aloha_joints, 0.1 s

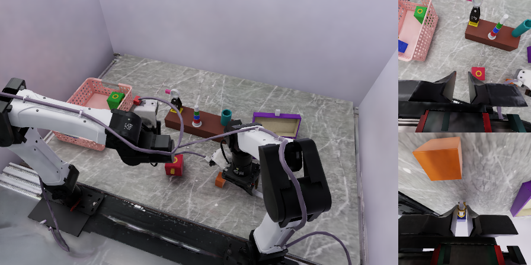R joints 31 91 51 -54 5 -48, 201 -232 34, -1 -10 -99, 98 -19 1, 23. L joints -72 86 66 -68 -56 -86, 191 95 155, 80 22 -56, 26 -97 -2, 33. Camera -211 -204 799, 59 21 -78, 33 -95 -1
[-1.263, 1.507, 1.147, -1.184, -0.970, -1.506, 0.37, 0.537, 1.588, 0.884, -0.939, 0.083, -0.835, 0.26]

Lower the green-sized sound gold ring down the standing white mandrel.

[-1.017, 1.291, 1.107, -1.054, -0.828, -1.075, 0.38, 0.614, 1.651, 0.955, -0.970, 0.063, -0.732, 0.00]
